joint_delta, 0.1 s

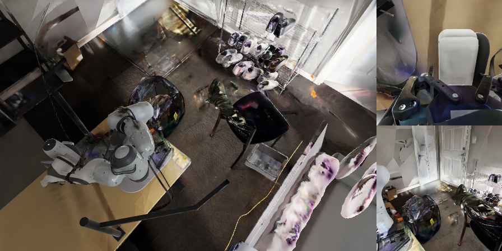R joints 63 -71 101 -144 86 111 27, -381 193 35, 0 0 -100, -97 24 0, 86. Camera -357 -661 1504, 38 29 -88, 61 -79 1

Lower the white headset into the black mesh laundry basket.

R491500501514498499498501
